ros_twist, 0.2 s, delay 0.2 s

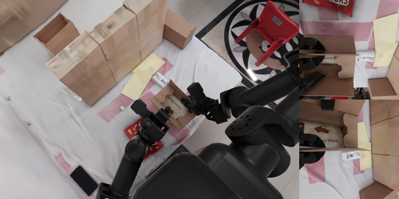R 240 -326 199, 57 -1 -82, -2 -100 0, 3. L 261 -217 209, 13 -55 -82, 0 -83 56, 8. Camera 170 -21 1101, 20 -19 -96, -68 -73 0

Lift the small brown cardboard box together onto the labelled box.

right_twist: {linear: {x: -0.001, y: 0.005, z: -0.001}, angular: {x: 0.02, y: 0.00, z: 0.00}}
right_gripper: {position: 0.000}
left_twist: {linear: {x: -0.004, y: -0.017, z: 0.083}, angular: {x: 0.00, y: 0.00, z: -0.01}}
left_gripper: {position: 0.035}
